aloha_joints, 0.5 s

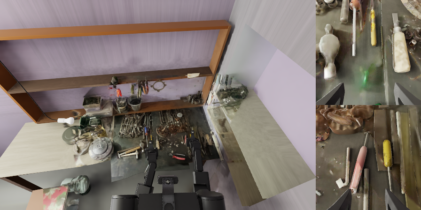R joints -23 8 -1 -83 -9 2 62, 566 -253 91, 70 2 -71, 2 -100 -1, 37. L joints 11 9 -17 97 -12 21 -65, 478 92 93, 71 6 -70, 9 -100 1, 56. Camera -122 54 1273, 69 -2 -72, -2 -100 1
[0.194, 0.152, -0.304, 1.690, -0.217, 0.360, -1.143, 0.56, -0.402, 0.142, -0.021, -1.451, -0.151, 0.042, 1.087, 0.37]

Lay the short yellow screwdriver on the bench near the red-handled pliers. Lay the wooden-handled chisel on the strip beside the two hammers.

[0.315, 0.179, -0.431, 1.535, -0.215, 0.509, -1.240, 0.57, -0.537, 0.166, -0.011, -1.224, -0.160, 0.073, 1.095, 0.37]
